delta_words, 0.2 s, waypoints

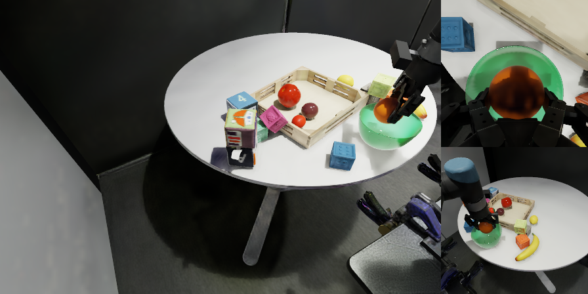R 420 449 524, -17 98 6, 35 1 94, 64. Camera 561, -7 72 69, 100 10 0

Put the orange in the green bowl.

R left 3 up 1 near 1 tipaway 0 close 40
